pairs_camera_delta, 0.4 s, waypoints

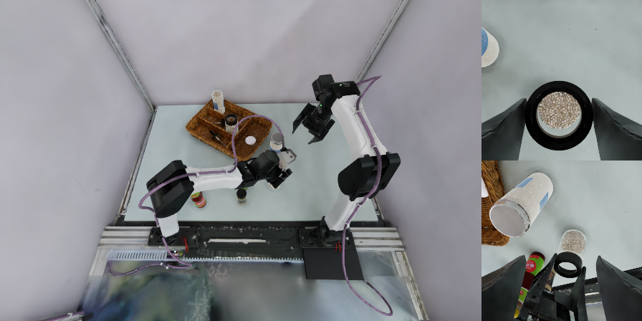R 252 -101 774, -4 27 96, 79 60 -13, 70. L 163 54 825, 71 -8 70, 52 74 -44, 64. Camera 848, -2 -50 -87

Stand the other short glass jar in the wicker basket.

R: position x=+0 y=+0 z=+0 grip=-1 | L: position x=-4 y=-15 z=-31 rotation rx=+0.1 ry=+0.0 rz=+0.1 grip=-41
